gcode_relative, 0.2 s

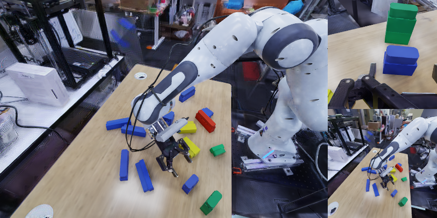R 399 231 73, -68 55 -49, 59 80 8, 83. Camera 467 513 693, 7 -69 -72, -98 -16 5

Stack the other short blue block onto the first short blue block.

G91 G1 X10.0 Y-21.0 Z5.6 A-0.5 B-4.6 C2.7 S87.4
